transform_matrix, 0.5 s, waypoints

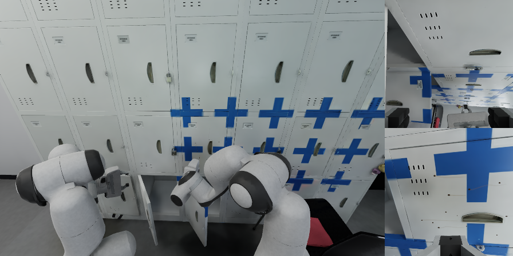R 516 -31 313, 93 -33 -14, 13 -7 99, 0. L 458 397 280, 54 -83 -14, 7 -12 99, 78. Camera -294 -50 1015, 89 5 -45, 5 -100 -1
right matrix: 0.340 0.128 0.932 0.516 0.940 -0.068 -0.334 -0.031 0.021 0.989 -0.144 0.313; gripper: 0.000
left matrix: 0.839 0.071 0.539 0.458 0.544 -0.123 -0.830 0.397 0.007 0.990 -0.142 0.280; gripper: 0.078

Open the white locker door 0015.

right matrix: 0.056 0.175 0.983 0.601 0.998 -0.011 -0.055 -0.108 0.001 0.984 -0.176 0.379
left matrix: 0.849 0.073 0.524 0.455 0.529 -0.115 -0.841 0.399 -0.001 0.991 -0.136 0.282
